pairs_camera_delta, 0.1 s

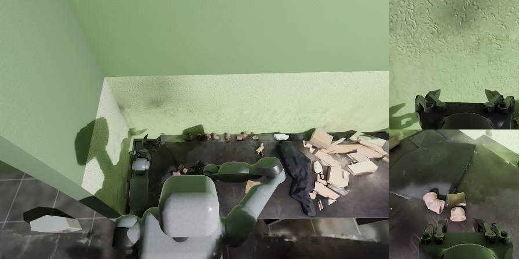R -41 292 1477, -47 14 87, 62 -66 43, 50. L -286 39 1456, 11 -67 74, 99 11 -5, 89. Camera 1479, 1 -53 -85

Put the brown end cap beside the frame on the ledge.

R: position x=-2 y=+3 z=+1 rotation rx=-0.2 ry=-0.2 rz=-0.3 grip=+1
